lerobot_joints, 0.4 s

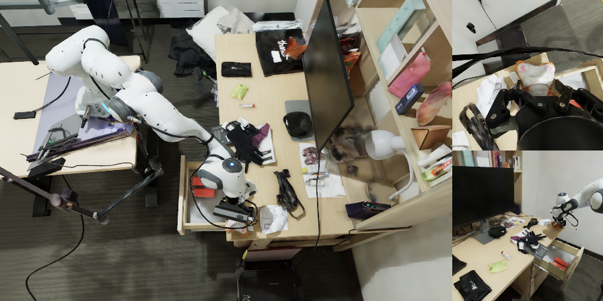R joints -46 78 1 -47 -21 142 -97, 570 -630 29, 5 -37 -93, -91 36 -19, 87. Camera 475 -904 1275, 6 44 -90, 99 -10 1
{"j1.pos": -45.9, "j2.pos": 77.6, "j3.pos": 0.8, "j4.pos": -47.4, "j5.pos": -20.6, "j6.pos": 141.6, "j7.pos": -97.0, "grip.pos": 99}

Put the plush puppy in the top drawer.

{"j1.pos": -46.5, "j2.pos": 79.1, "j3.pos": 1.6, "j4.pos": -44.7, "j5.pos": -20.0, "j6.pos": 141.1, "j7.pos": -97.8, "grip.pos": 100}
